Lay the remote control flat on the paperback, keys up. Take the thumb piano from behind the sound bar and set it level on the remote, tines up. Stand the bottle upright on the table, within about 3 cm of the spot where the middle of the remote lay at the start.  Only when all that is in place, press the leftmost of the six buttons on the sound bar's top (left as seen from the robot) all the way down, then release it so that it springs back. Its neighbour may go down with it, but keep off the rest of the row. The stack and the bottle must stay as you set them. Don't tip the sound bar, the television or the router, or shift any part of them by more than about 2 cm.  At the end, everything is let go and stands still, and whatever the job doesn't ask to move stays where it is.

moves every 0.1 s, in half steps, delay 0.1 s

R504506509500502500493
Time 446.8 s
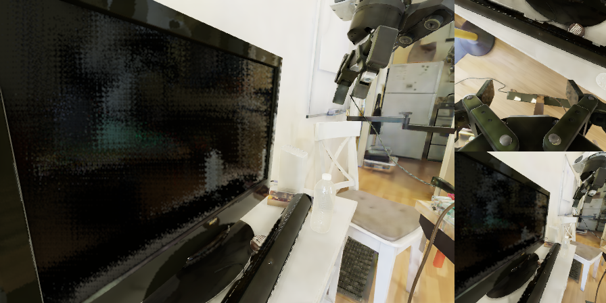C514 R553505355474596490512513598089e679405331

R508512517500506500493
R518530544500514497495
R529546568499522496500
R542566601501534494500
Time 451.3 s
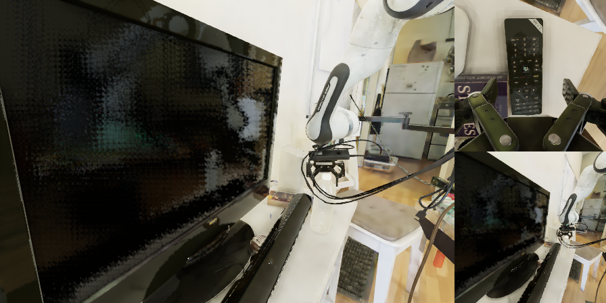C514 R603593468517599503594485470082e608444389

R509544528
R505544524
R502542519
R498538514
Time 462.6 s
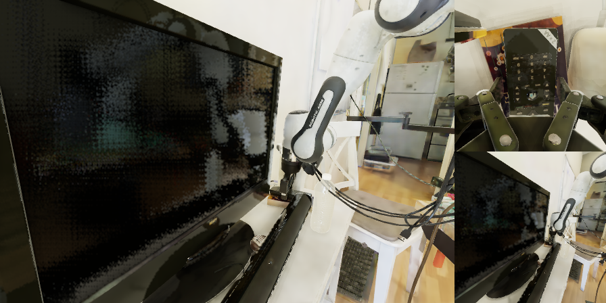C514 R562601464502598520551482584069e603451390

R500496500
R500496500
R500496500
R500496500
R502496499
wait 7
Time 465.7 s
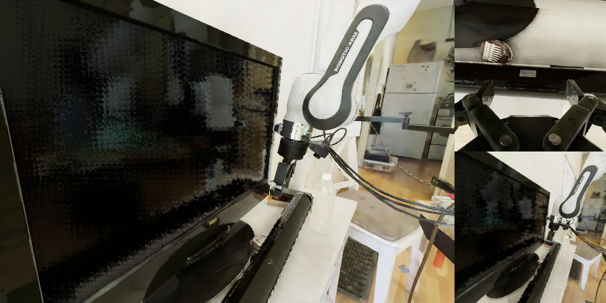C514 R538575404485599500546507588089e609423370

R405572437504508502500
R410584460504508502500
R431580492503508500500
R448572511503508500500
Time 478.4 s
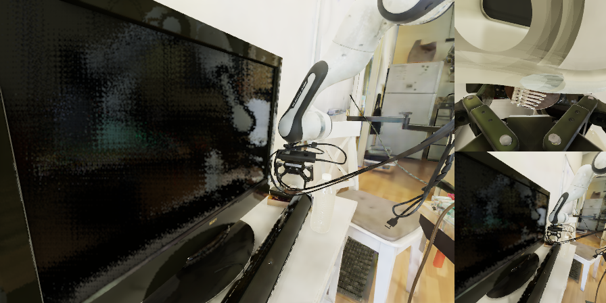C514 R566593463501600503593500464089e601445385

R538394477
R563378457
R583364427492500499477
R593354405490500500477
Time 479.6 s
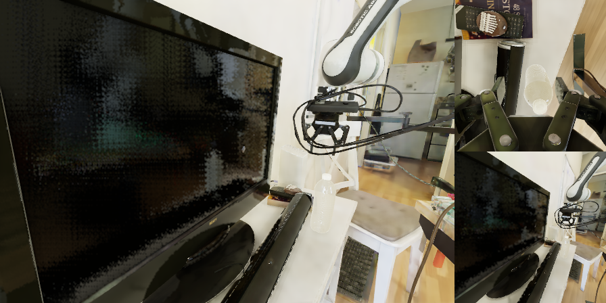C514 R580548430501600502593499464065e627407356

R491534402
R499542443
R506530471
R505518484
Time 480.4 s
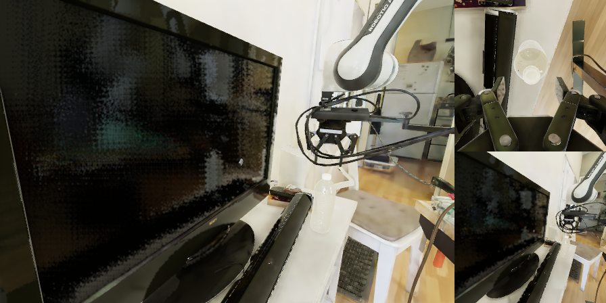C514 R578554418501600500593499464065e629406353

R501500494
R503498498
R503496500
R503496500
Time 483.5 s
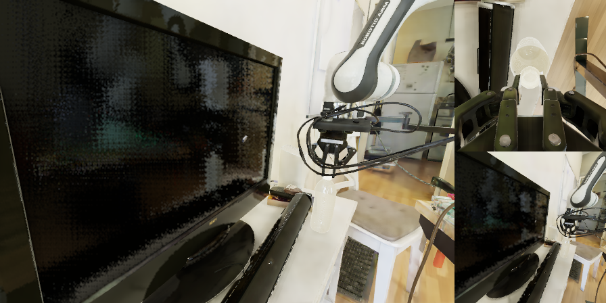C514 R579561416500600500593500464025e624408355

R501502504500500500475
R506498501
R506486498
R508474497
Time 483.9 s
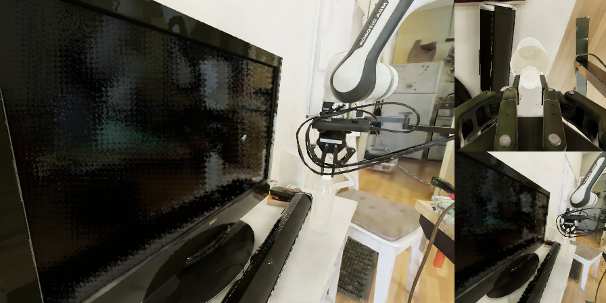C514 R578561417499600500593500464025e624408355

R508466497
R509456496
R508458494
R509464488
R509472486
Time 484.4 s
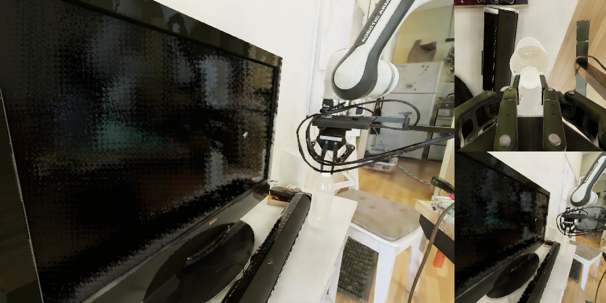C514 R578558418499600501594501465025e625408355

R509478486
R511480484
R511480484
R509480486
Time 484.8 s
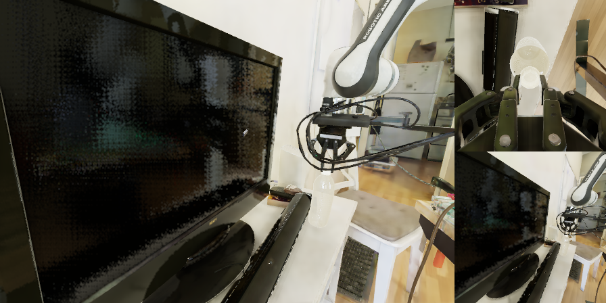C514 R579557418500600500594500465025e627407354

R505486486
R503492488
R501498492
R502502496
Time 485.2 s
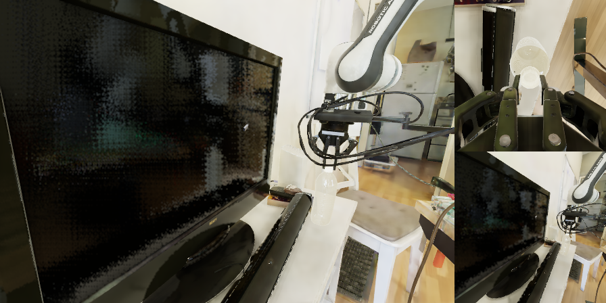C514 R579555416500600500593500464025e629406353

hold
R500504503
R498502504
R498502504
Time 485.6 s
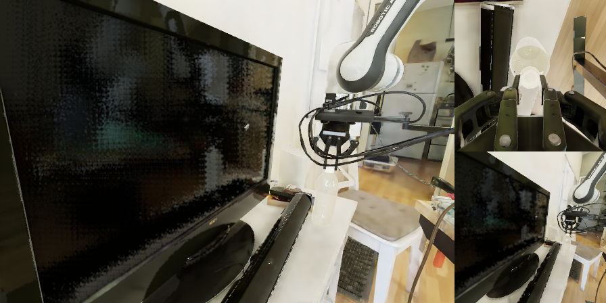C514 R580555416500600499593500464025e630406353

R498502504
R498502504
R498502504
R498502504
R498502504
R501494512
R507486520
R521468542
R535450559
R557438585
R574430602
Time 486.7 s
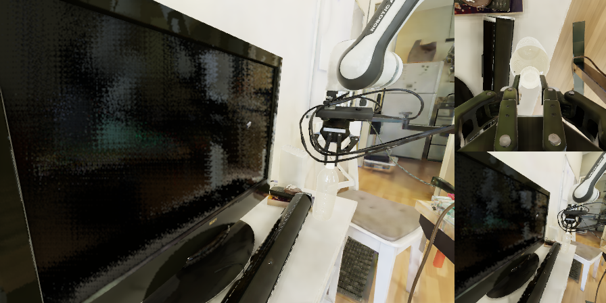C514 R584551423500600501593500463025e632405353

R589436621
R596448631
R588470639497478500490
R577490645497458500490
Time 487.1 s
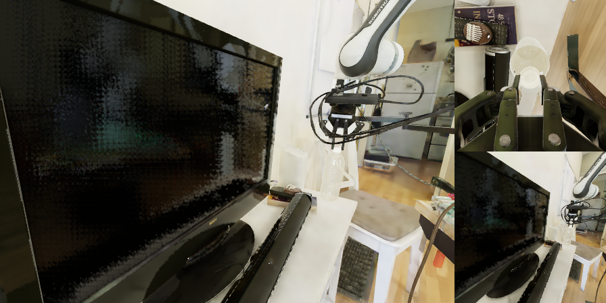C514 R598542442500600502593501464025e635405356

R552522639496446498490
R533546630495440496490
R514568605493444498490
R497580582494450499490
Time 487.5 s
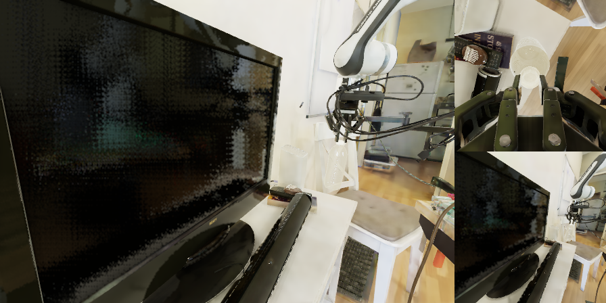C514 R607543461501600502599500490025e631410364

R488580557493460500490
R485574539494468502490
R485562526497476502490
R486552521499480506490
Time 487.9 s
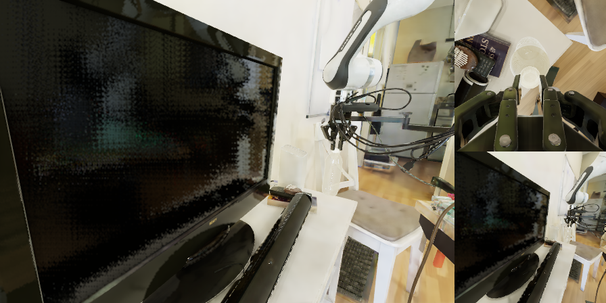C514 R608553466503600500600497507025e625416373

R488542517499484506490
R488536514500488507490
R490530513500492507490
R490528513500494507490
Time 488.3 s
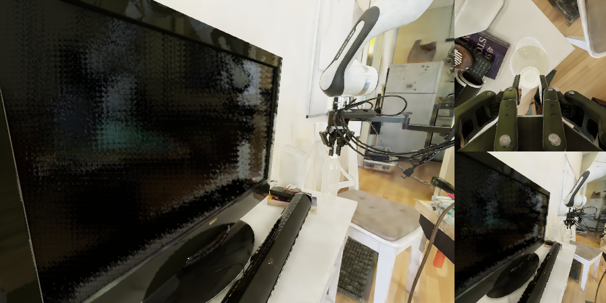C514 R607558467503600500599497513025e623419376

R490524510499496506490
R490522510499498506490
R490520510499498506490
R490520510500498507490
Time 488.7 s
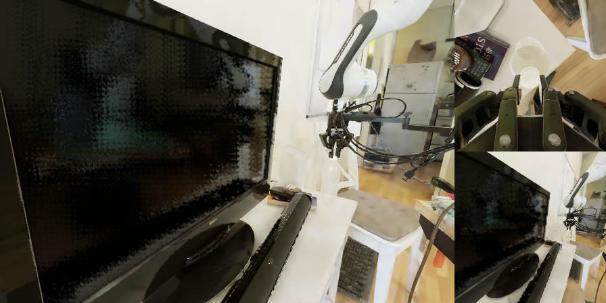C514 R607560467503600499599497513025e622420377

R490516510500498507531
R490514510500498507531
R490512510500498507530
R489512508500498507522
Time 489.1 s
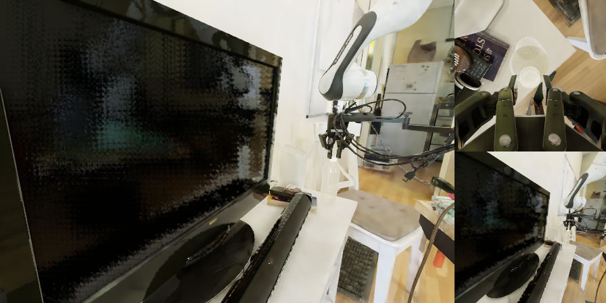C514 R607560467502600500599498513044e622421378

R493512508501498504512
R496508505
R497506502
hold
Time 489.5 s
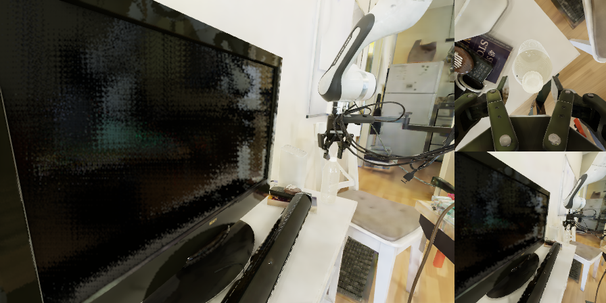C514 R606562468500600500599500514056e622421379

hold
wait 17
R502486499
R502474499
R497442492
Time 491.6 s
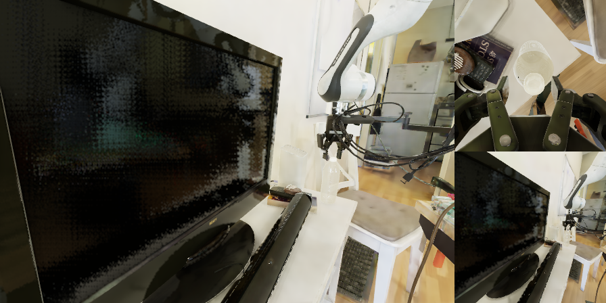C514 R606561469500600500599500514056e623421378

R491414484499496498500
R460408447496488498460
R433412411496480498460
R408440374496470498460
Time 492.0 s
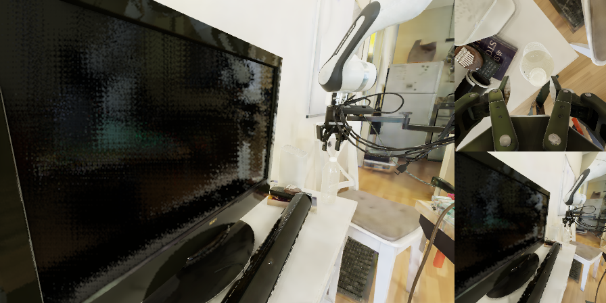C514 R601550467499600502598501520042e625416372

R396464353496464498460
R395488344496460498468
R396500348498458497478
R398510354500454497488
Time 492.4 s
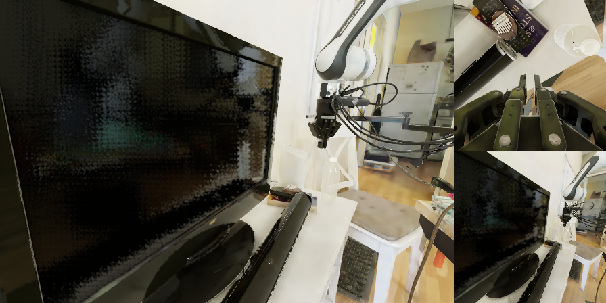C514 R583546446499600499592501539002e626410363

R400516360503454498500
R399522363503452498500
R400526365503452498500
R402528366502452499500
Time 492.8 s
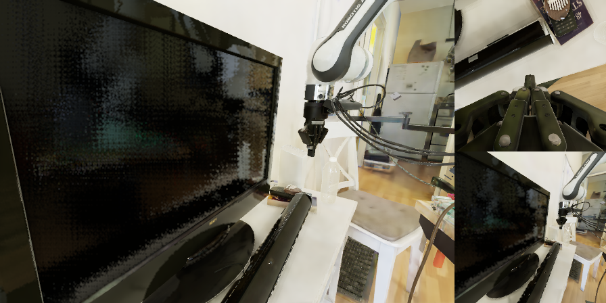C514 R565550425500600499579501561000e624409357

R401532369502452499500
R404538372502452499500
R402544376504454499500
R401554379503458498500
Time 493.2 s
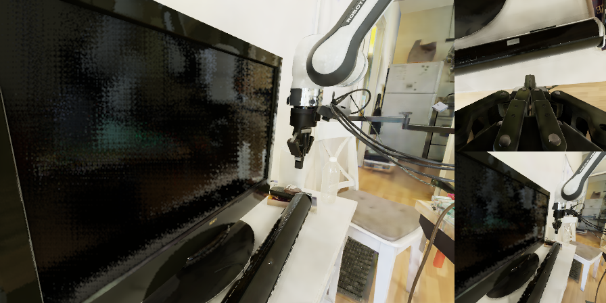C514 R549554404499600499563501578000e619410353

R401562379503464498500
R400570380502476499500
R393574385502488499500
R394584390
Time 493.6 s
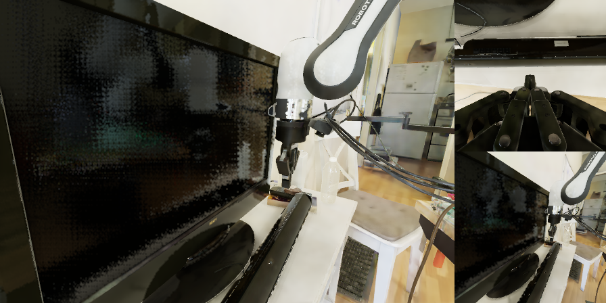C514 R536561383499600499550502587000e610414350

R394592392
R409602413
R424608432e399584479
R449596466e419574486
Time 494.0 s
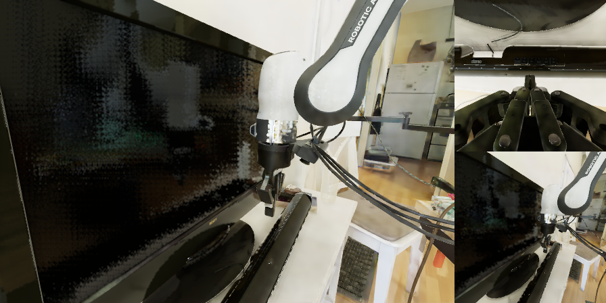C514 R523573367499600498549502587000e599421347

R466580488
R478552504
R484530509
R486514508
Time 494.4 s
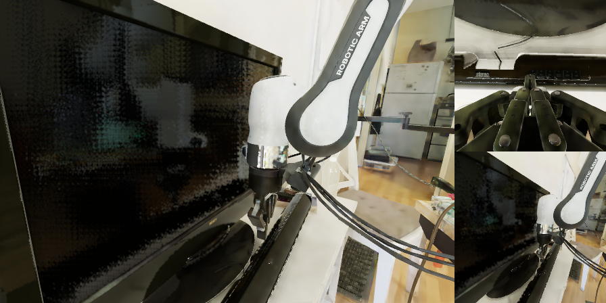C514 R520582365500600499548501587000e592428346

R488508504
R492506499
R496508498
R500506497
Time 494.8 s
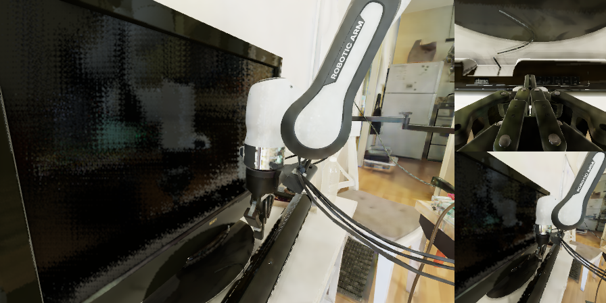C514 R519582366499600500550501587000e591429346

R502504499
hold
hold
hold
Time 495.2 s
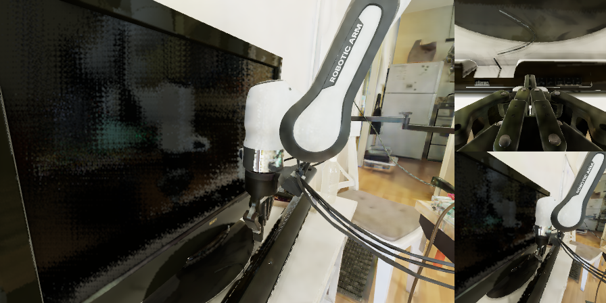C514 R519583365500600500550500587000e590430346

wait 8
R502508499
R502518499
R503524498
R503528498
R502530499
R499528498
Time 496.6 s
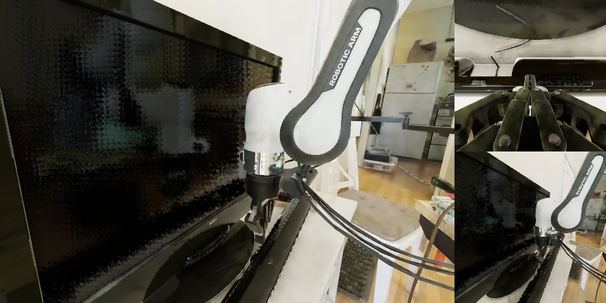C514 R520585365502600499550500587000e589430346

R494526499
R493524498
R493524498
R492520499
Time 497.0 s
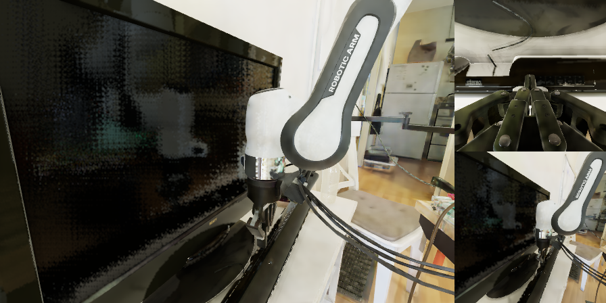C514 R521587365502600499550499587000e588432346

R492516499
R490516497
R490516497
R490516497
R490516497
R493514498
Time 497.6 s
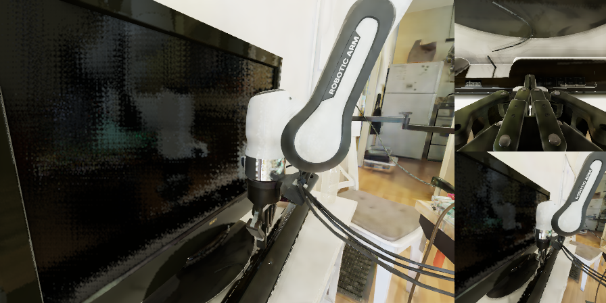C514 R521588365501600500550500587000e588432346

R496514498
R498512497
R502512496
R505510496
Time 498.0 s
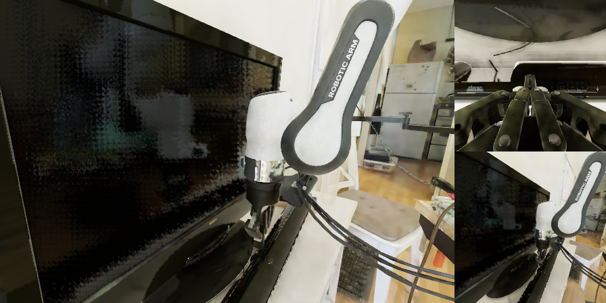C514 R519588365499600500550500587000e587433346

R506510495
R508508497
R508508497
R508508497
R508508497
R508508497
R508508497
R508468497
R508428497
R514382492499500498540
R523340488500500497540
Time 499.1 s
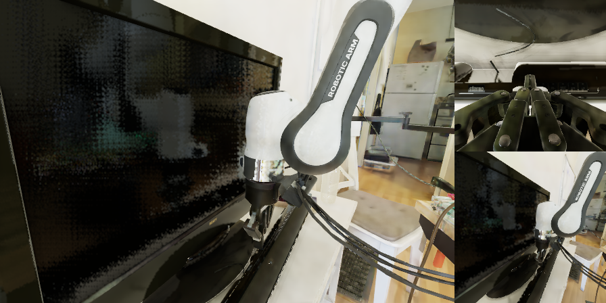C514 R518586365499600500550500587003e590430345

R526358488500500497540
R547348482500500497540
R563346480503500498540
R559380485503500498540
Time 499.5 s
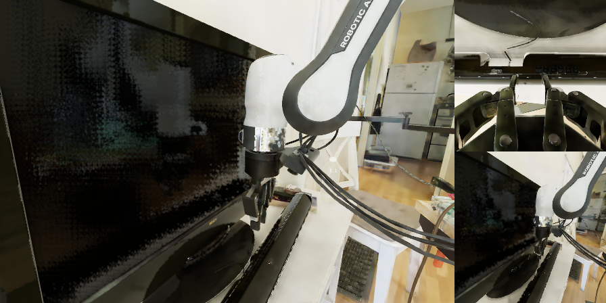C514 R519568362499600498550502587042e598421343

R550412493503500498540
R540444500503500498538
R533466508505500496528
R527476510505500496518
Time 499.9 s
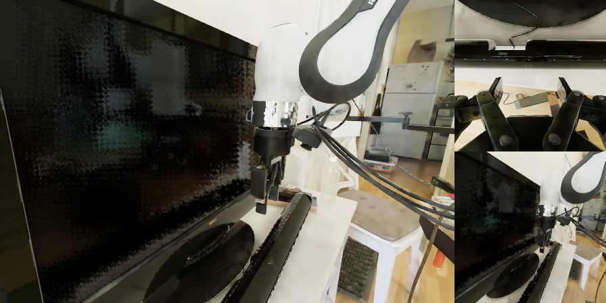C514 R522560360499600498550502587080e606414341

R523476508505500496509
R518474507
R511476502
R507484500
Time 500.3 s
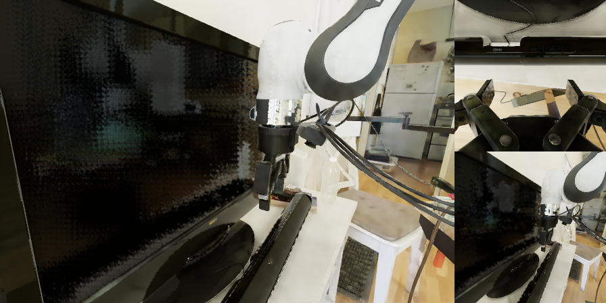C514 R525558361501600500550500587089e608413341

R503494500
hold
R498506501
R496506501
